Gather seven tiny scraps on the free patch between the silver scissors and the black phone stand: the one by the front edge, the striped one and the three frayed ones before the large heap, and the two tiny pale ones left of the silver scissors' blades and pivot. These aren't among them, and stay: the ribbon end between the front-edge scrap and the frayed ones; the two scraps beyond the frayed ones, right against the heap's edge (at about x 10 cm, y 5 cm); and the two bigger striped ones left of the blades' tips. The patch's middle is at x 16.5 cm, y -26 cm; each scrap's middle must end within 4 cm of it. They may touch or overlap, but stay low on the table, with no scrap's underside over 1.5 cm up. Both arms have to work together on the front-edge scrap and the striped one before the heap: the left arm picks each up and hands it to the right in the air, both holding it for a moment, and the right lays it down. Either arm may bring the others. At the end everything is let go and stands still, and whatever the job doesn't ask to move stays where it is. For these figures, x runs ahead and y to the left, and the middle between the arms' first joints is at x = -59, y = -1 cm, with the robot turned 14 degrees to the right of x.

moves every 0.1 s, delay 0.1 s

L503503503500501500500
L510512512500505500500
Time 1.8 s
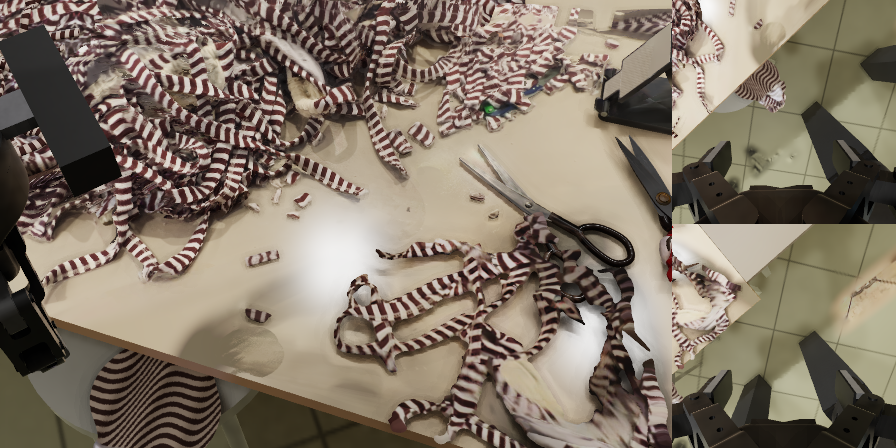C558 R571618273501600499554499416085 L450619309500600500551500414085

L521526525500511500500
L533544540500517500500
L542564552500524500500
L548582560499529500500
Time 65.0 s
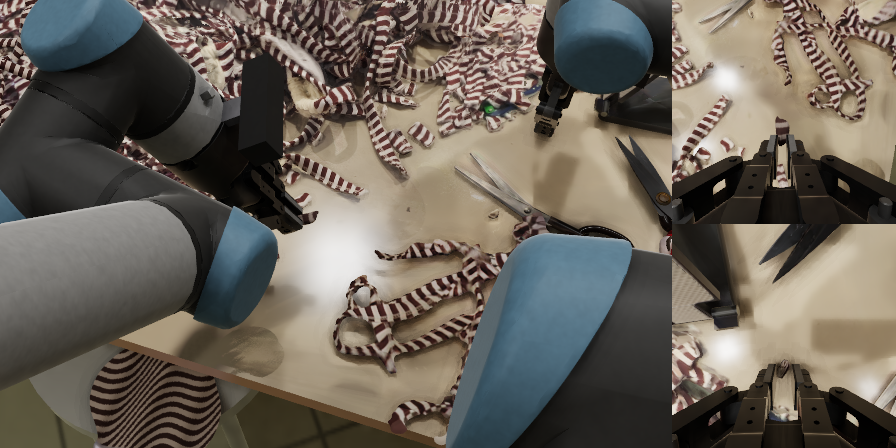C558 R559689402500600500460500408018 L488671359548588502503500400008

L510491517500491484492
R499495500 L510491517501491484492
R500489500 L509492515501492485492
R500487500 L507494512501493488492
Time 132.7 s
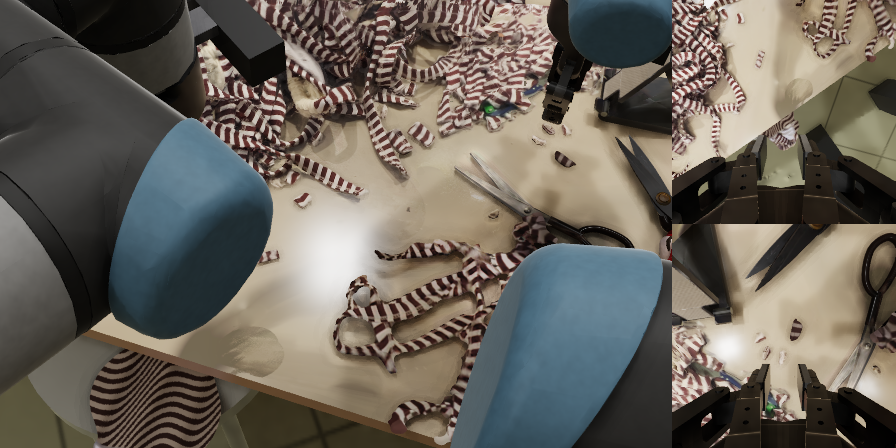C558 R558674396500600500459500409024 L470635339500600500560500420028

L541569570500491500500
L538577569501491500500
L533580564501492500500
L529582560501492500500
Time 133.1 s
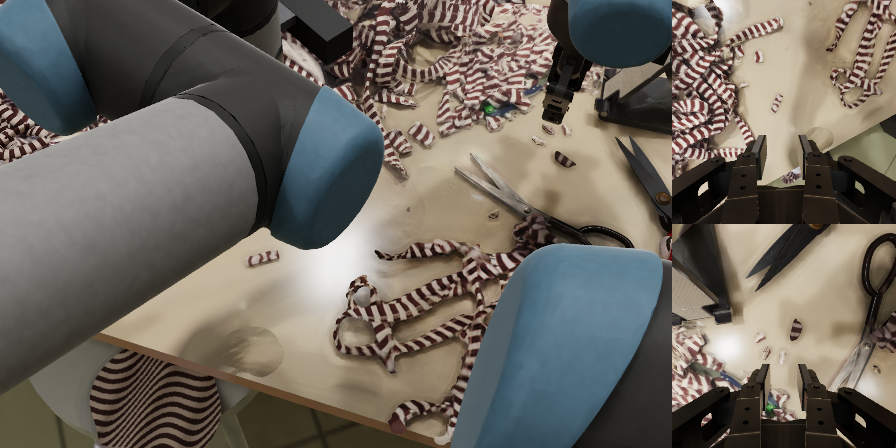C558 R558674396500600500459500409024 L480652357500600499566500425028

L524578553500493499500
L517562540500494499500
L511542527500496500500
L506525516
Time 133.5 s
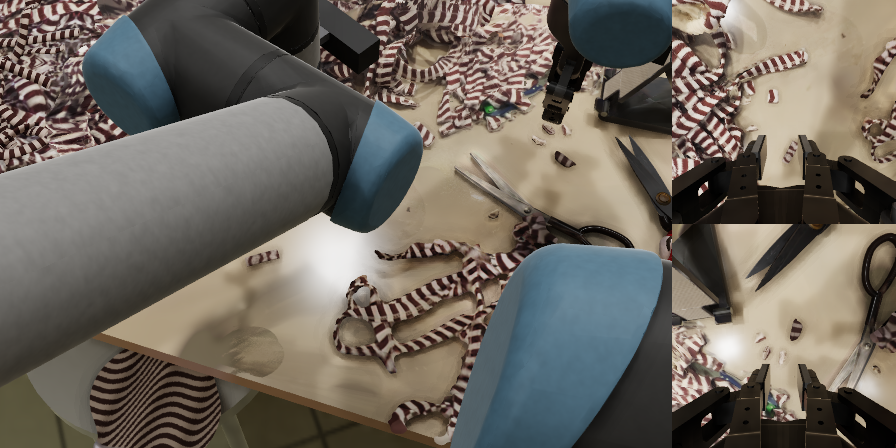C558 R558674396500600500459500409024 L486670370500600500571500429028

L503513509
L502506505
L501503503
L500501502
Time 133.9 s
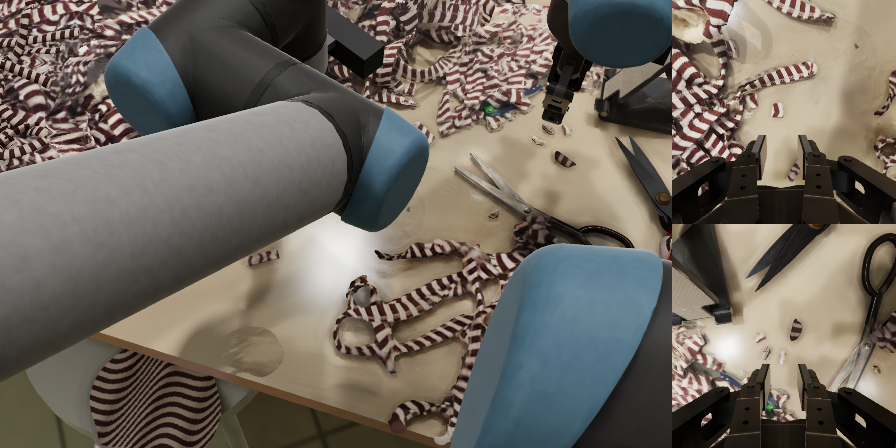C558 R558674396500600500459500409024 L487675373500600500572500430028

hold
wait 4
R499500500500499500500
R497500498500495500500
R495500495500490500500
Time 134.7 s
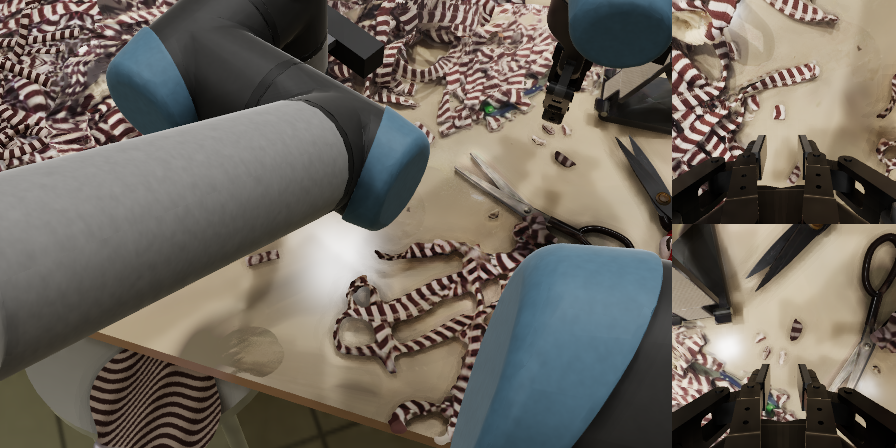C558 R558674396500600500460500408024 L487675373499600500572500431028

R492500491500483500500
R488499487500477500500
R484498484500470500500
R481497480500465500500
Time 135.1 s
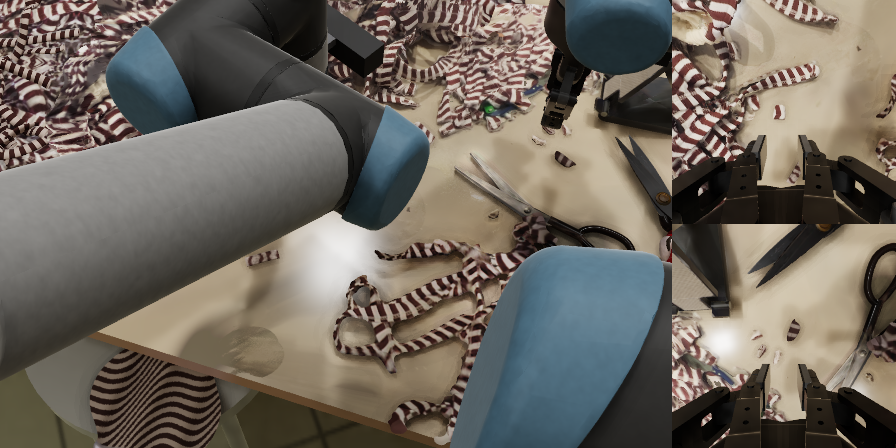C558 R557675395500600500471500404024 L487675373500600500572500431028

R478497477500460500500
R477497474500456500500
R476498472500454500500
R475498470500452500500
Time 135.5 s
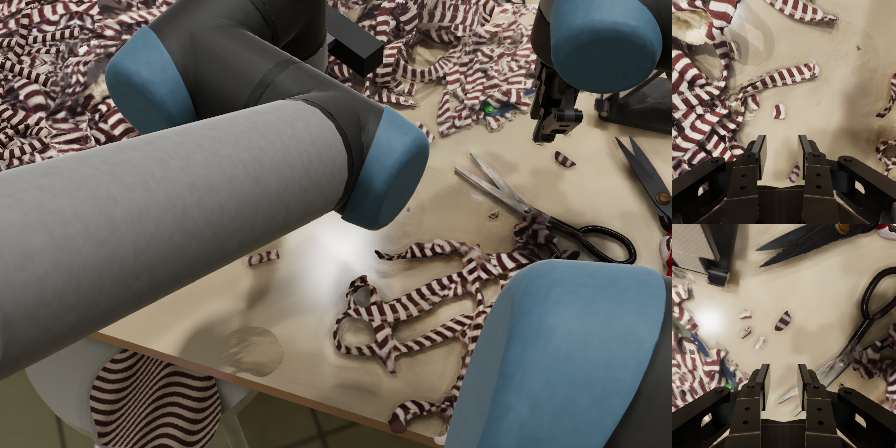C558 R553675389500600500502500400024 L487675373500600500572500430028

R475498469500452500500
R476499469500453500500
R477499469500455500500
R478499470500458500500
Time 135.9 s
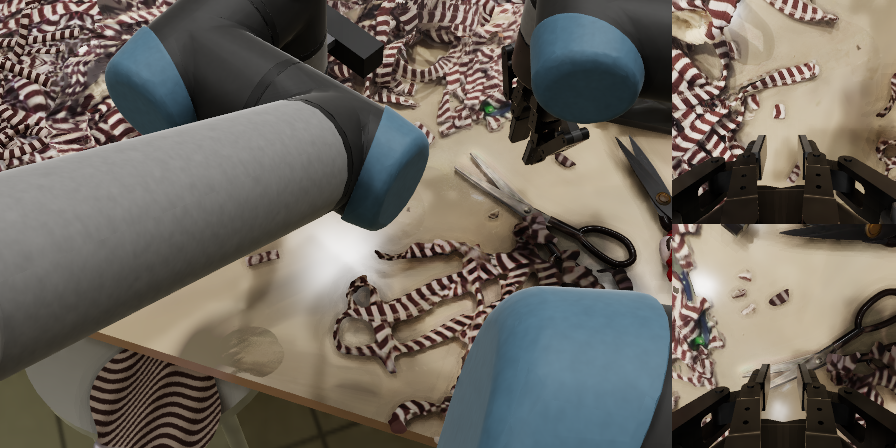C558 R548675382500600500541500409024 L487675373499600500572500430028

R480499472500461500500
R482499475500466500500
R485499480500473500500
R489499485500480500500
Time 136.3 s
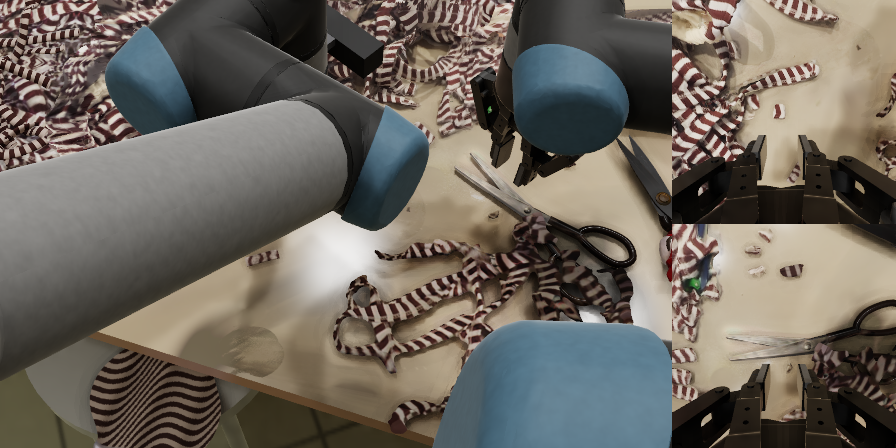C558 R543675376500600499568500427024 L487675373499600500572500430028

R492498490500487500500
R495498494501493500500
R496498496501496500500
R497498497
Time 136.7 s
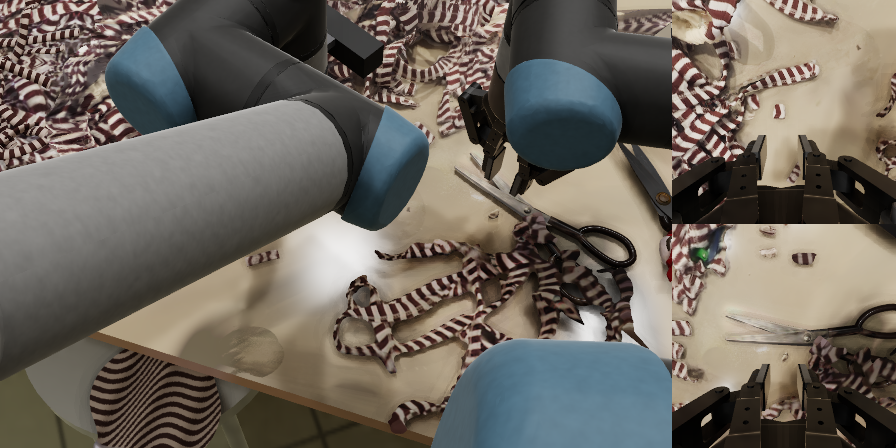C558 R542675373500600499577500436024 L487675373499600500572500430028

R497498498
R498498499
R498498499
hold
